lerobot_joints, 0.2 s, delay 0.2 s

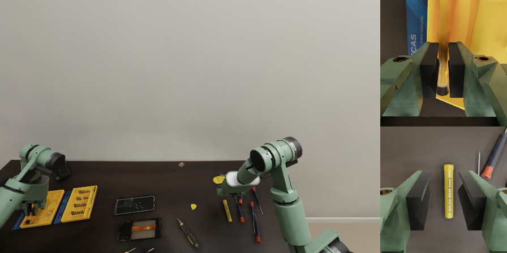R joints 127 -106 -95 -108 -8 123 17, 494 -148 113, 33 4 -94, 9 -100 -1, 25. L joints 66 81 -89 -92 2 124 -25, 469 629 25, -11 39 -92, 25 -88 -40, 8. Torso joints 597. Base. Camera 100 2 737, 80 0 -61, 0 -100 1
{"right_j1.pos": 126.7, "right_j2.pos": -105.9, "right_j3.pos": -95.0, "right_j4.pos": -108.1, "right_j5.pos": -7.9, "right_j6.pos": 123.0, "right_j7.pos": 16.6, "right_grip.pos": 33, "left_j1.pos": 66.5, "left_j2.pos": 81.0, "left_j3.pos": -88.8, "left_j4.pos": -91.8, "left_j5.pos": 2.3, "left_j6.pos": 123.7, "left_j7.pos": -25.0, "left_grip.pos": 11, "t1.pos": 597.0, "forward.pos": 0.0, "left.pos": 0.0, "turn_left.pos": 0.0}

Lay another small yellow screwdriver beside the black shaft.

{"right_j1.pos": 126.7, "right_j2.pos": -105.9, "right_j3.pos": -95.0, "right_j4.pos": -108.1, "right_j5.pos": -7.9, "right_j6.pos": 123.0, "right_j7.pos": 16.6, "right_grip.pos": 32, "left_j1.pos": 66.3, "left_j2.pos": 80.9, "left_j3.pos": -89.1, "left_j4.pos": -92.1, "left_j5.pos": 1.8, "left_j6.pos": 124.4, "left_j7.pos": -24.8, "left_grip.pos": 0, "t1.pos": 597.0, "forward.pos": 0.0, "left.pos": 0.0, "turn_left.pos": 0.0}
